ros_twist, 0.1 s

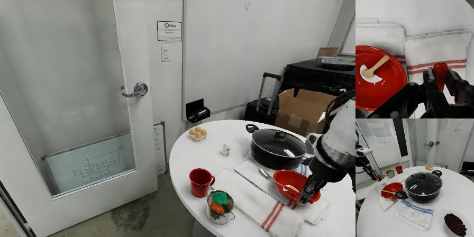R 400 177 137, 8 2 -100, 2 100 2, 17. Camera 333 715 603, 72 -52 -46, -58 -82 0

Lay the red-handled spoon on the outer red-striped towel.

twist: {linear: {x: 0.025, y: 0.030, z: -0.156}, angular: {x: 0.02, y: -0.11, z: 0.38}}
gripper: {position: 0.000}
